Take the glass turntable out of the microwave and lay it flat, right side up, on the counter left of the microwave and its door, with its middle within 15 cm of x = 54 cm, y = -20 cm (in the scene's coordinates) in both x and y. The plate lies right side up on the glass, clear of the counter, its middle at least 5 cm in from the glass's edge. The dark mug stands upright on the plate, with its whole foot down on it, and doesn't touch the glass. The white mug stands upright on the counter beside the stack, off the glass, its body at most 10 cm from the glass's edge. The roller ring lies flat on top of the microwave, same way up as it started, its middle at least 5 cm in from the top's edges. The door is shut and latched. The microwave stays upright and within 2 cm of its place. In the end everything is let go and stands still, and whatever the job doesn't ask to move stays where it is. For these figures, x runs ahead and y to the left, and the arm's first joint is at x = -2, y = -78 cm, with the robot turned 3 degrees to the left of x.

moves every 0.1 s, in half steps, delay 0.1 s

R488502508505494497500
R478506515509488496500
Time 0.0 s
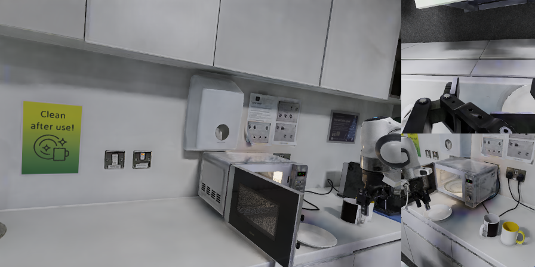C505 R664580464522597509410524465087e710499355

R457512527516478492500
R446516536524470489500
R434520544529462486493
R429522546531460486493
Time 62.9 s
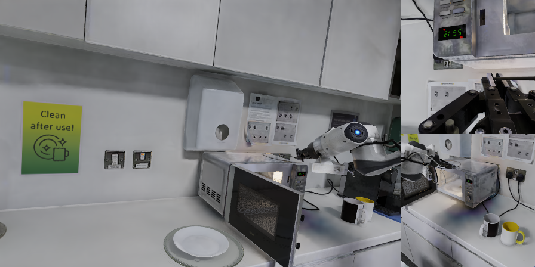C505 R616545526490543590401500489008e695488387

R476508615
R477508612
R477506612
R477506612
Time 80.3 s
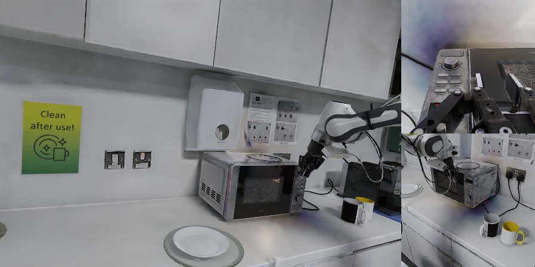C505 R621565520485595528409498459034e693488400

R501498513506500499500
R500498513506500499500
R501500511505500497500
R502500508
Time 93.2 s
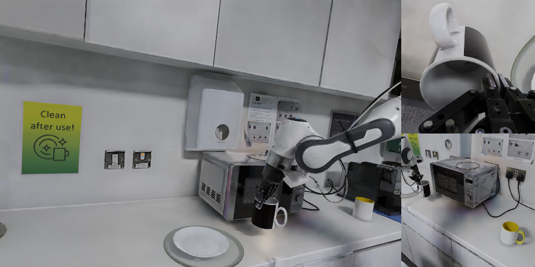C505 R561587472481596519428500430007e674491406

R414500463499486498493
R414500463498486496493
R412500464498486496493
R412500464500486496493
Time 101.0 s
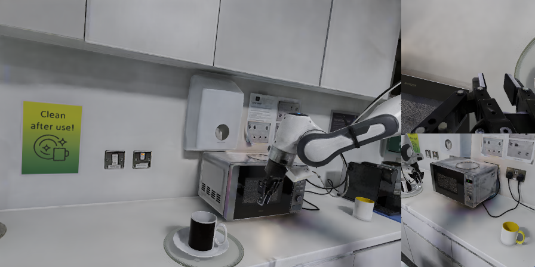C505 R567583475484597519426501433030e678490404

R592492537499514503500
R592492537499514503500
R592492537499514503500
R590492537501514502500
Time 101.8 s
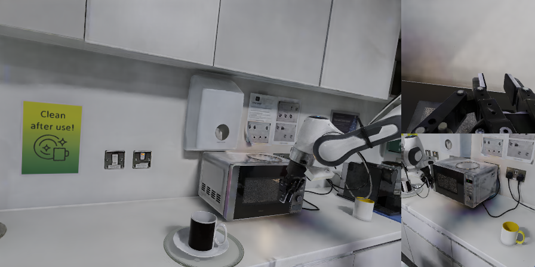C505 R593584489487597521416501446030e688488400

R588492538501514502500
R587492539501514502500
R587492539501514502500
R587492539501514502500
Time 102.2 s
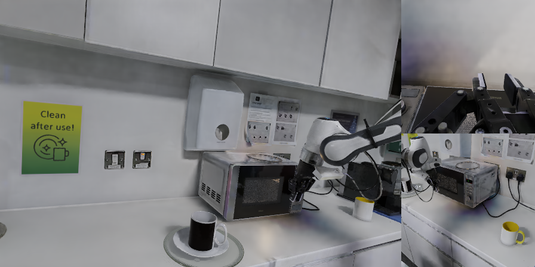C505 R606584496489597522412501453030e692488398

R587492541503514501500
R586490542503514501500
R586490542503514501500
R586490544503514501500
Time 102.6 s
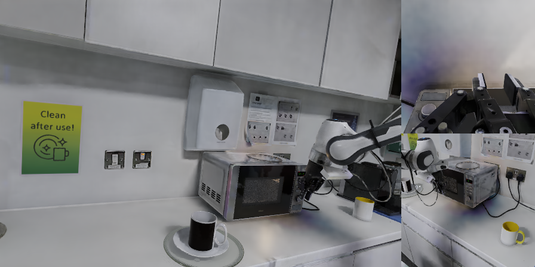C505 R617585502490597522409500459030e694488397

R588492543503512501500
R588492543503512501500
R586492544504512498500
R586492544504514498500
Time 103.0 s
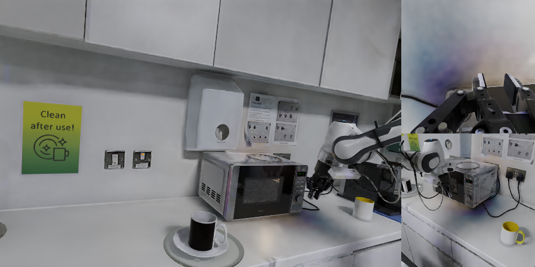C505 R630585509491597523406499466030e696488397

R585492544504514498500
R588492547504514498500
R589492549503512496500
R589494549503512496500
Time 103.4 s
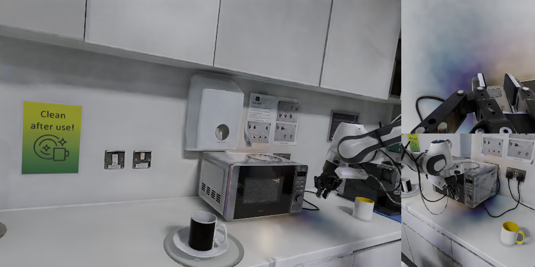C505 R644585516492597524403498475030e697488397

R588494552503512496500
R585494555503514496500
R584496558503514496500
R584494562502514495500
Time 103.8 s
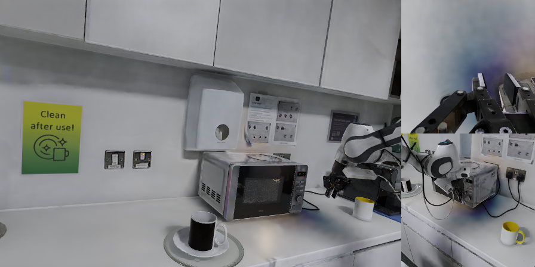C505 R657585522493597525402498482030e699488398

R585494564502514495500
R584494567502514495500
R584494567500514496500
R584496567500512496500
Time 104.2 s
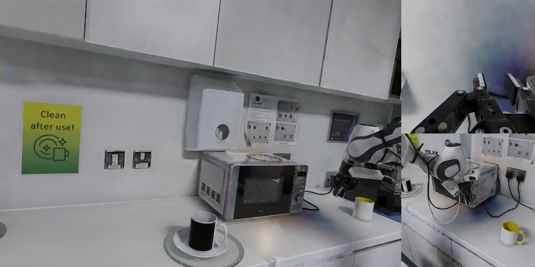C505 R669585528496597525400498490030e698488401

R584496567500512496500
R582496568501514497500
R580496567499514498500
R580496568499514498500
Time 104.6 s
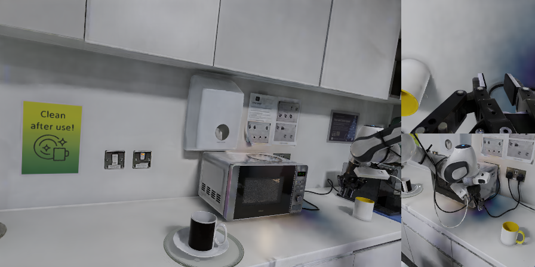C505 R683586535499597526400500498030e697488406

R580496568499514498500
R580496568499514498500
R580496567499514498500
R573496563497514499500
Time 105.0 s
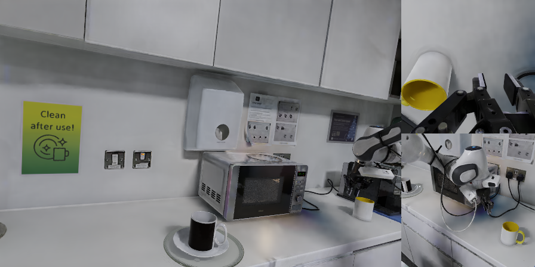C505 R695586543501596526400500506030e696489411

R557496551497510499500
R547496544497508499500
R537496538497506499500
R533494533497506499500
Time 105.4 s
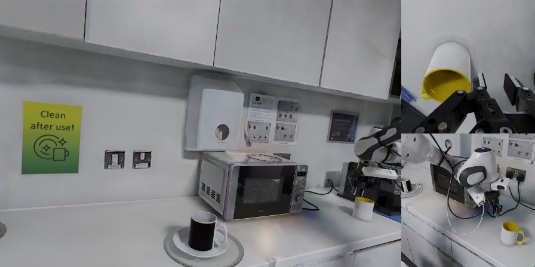C505 R705586549503596527401500512030e695491417

R530494530
R523494527
R516494521
R514494520496502500500
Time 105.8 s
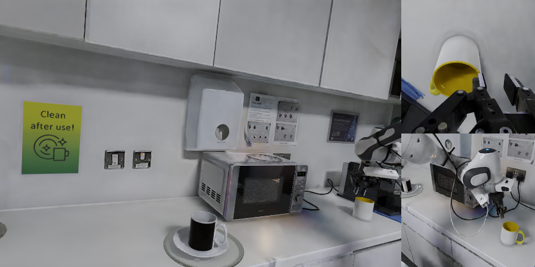C505 R709586551504596527401500514030e695491420

R513494518
R516492519
R517494518496502500500
R514494516
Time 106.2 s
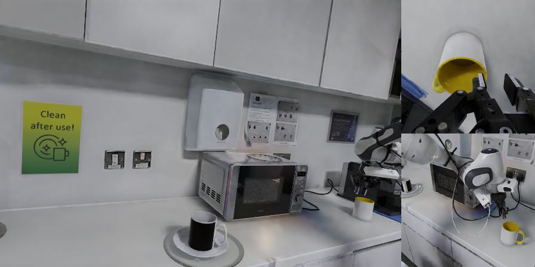C505 R711586553504596527401500515030e694492421

R509494514
R502494510
R500494509
R499494507
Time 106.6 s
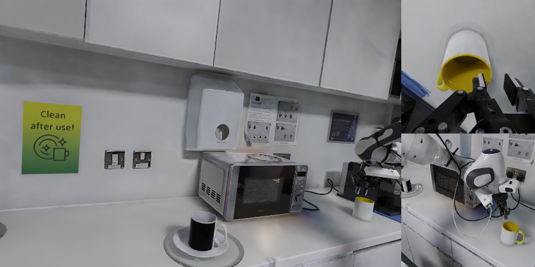C505 R712587554505596527401500516030e694492422

R499492507
R499494507
R501496506
R500500504
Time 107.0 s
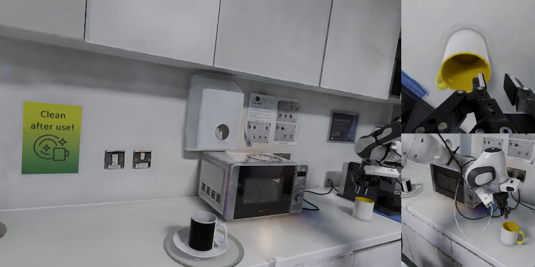C505 R712586554504596526401500516030e694493423

hold
hold
hold
hold
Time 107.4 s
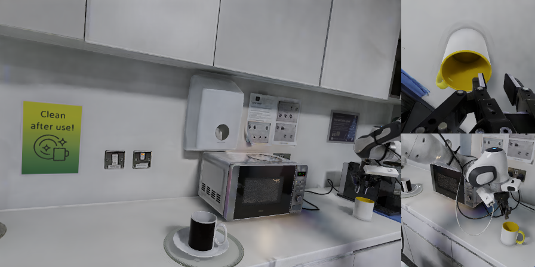C505 R712586555505597525401501516030e694493424

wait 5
R499512503
R500528509
R500544515
R503558521
R505562524
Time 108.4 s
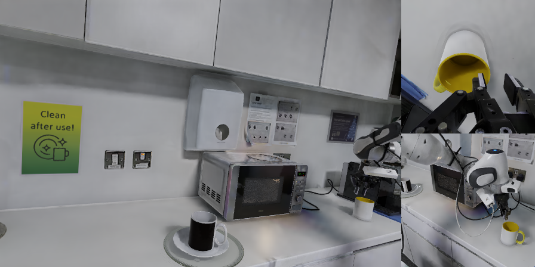C505 R712589555504597524401500516030e693494426

R506562526
R505556524
R507550523
R505538520
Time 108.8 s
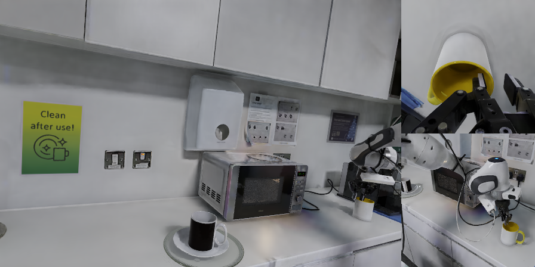C505 R712597557504597524401500516030e692496431

R507530519
R505518515
R504510514
R503504512
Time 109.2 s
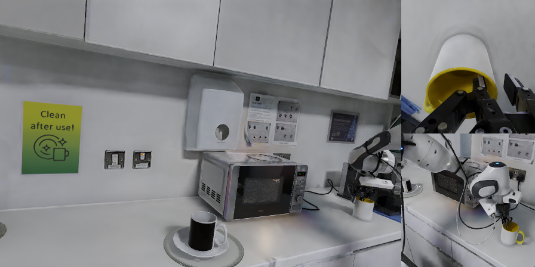C505 R712601558504597524401500516030e691497433

R503502512
R503502512504500498470
R502502510502500499470
R503502507502500499472
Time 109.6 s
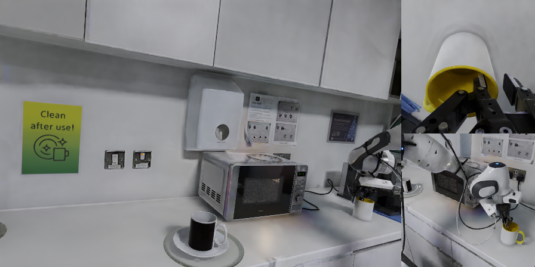C505 R712601559504597525401500516023e691498434

R503502505502500499481
R501500502500500500490
R500500500500500500492
R498500501500500500492
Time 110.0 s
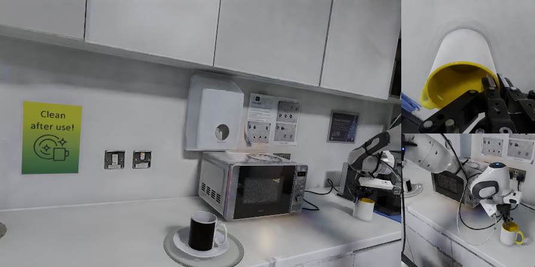C505 R713602560504597525401500516008e691498434

R498500501500500500492
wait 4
R500482500
R500466500
R500444500
R499422498
R501430493
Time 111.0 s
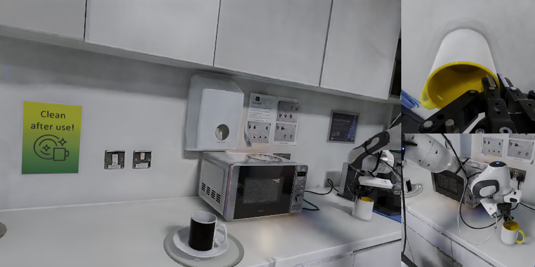C505 R713600561504596526401500516008e691498434

R503444488
R507460481
R508472479
R509476481
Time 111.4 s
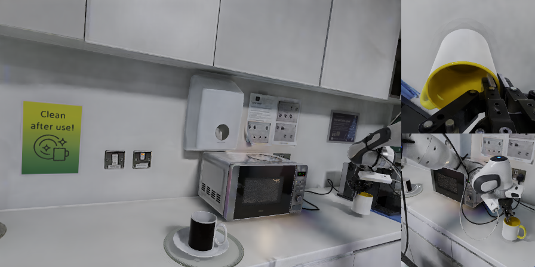C505 R712595562503596527401499515008e691497433

R509476481
R508478483
R505482487
R500490491
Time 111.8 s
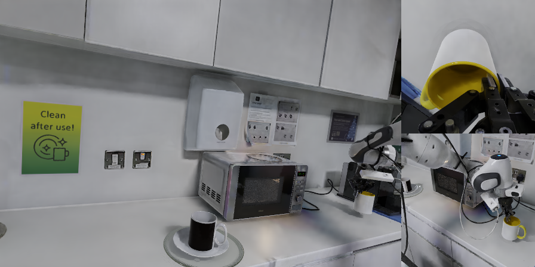C505 R713593561504597525401500515008e692497432

R497500495
R495506498
R496510497
R497508499
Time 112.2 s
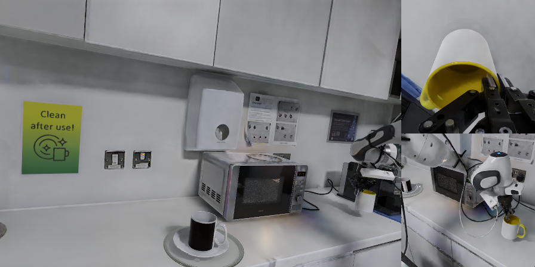C505 R713591560504597525401500516008e692496430

R501504502
R504502503
R504500505
R502500504
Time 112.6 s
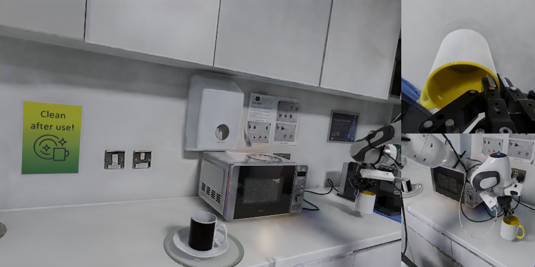C505 R713592559504597524401500516008e692496430

R500500504
R500500504
R500500504
hold
hold
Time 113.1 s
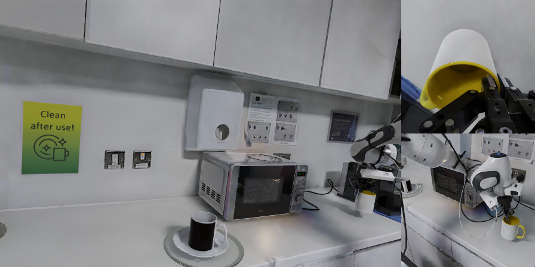C505 R713592560504597525401500516008e692496430

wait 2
R480502490500496500492
R460502477500492500492
R438502461500488500492
R423498448501486502492
